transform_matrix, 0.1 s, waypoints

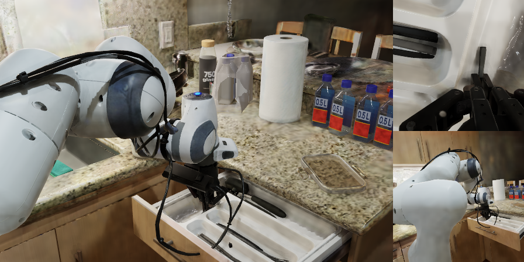R 708 291 -98, 14 2 -99, -15 99 0, 5. Camera -6 -350 553, 66 63 -40, 69 -72 0
matrix: -0.980 -0.146 0.138 0.708 -0.145 0.989 0.019 0.291 -0.140 -0.001 -0.990 -0.098; gripper: 0.005

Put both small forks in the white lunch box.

matrix: -0.980 -0.140 0.143 0.705 -0.138 0.990 0.021 0.295 -0.145 0.000 -0.989 -0.099; gripper: 0.000
